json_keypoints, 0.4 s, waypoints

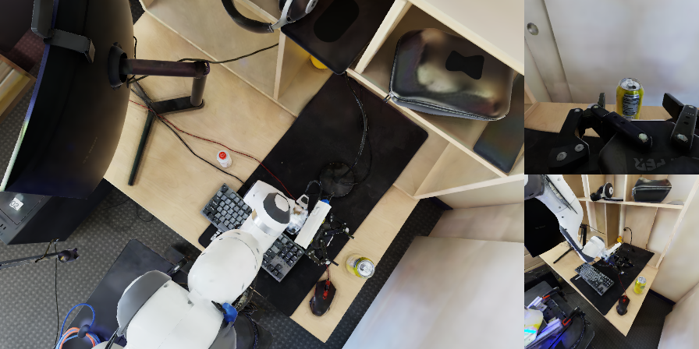R 542 -294 151, 3 -97 -22, -100 -2 -2, 88. Camera 466 -44 1226, 12 8 -99, 55 -83 0
{"arm": {"points": [539.0, -176.9, 177.5, 596.2, -292.6, 151.9, 488.0, -295.1, 150.1]}}

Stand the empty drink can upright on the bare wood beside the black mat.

{"arm": {"points": [533.0, -160.7, 190.1, 587.0, -277.5, 162.4, 478.8, -277.4, 162.4]}}
